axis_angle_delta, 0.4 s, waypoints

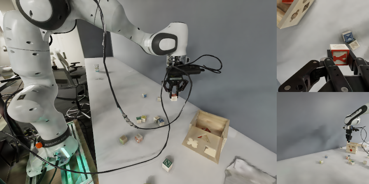R 571 -250 210, 1 -5 -100, -80 59 -3, 30. Camera 99 -579 513, 52 73 -45, 80 -59 -4

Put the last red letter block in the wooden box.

position: 2.7 -16.7 -1.6; rotation: 0.41 0.14 0.90 6.1; gripper: 0.0
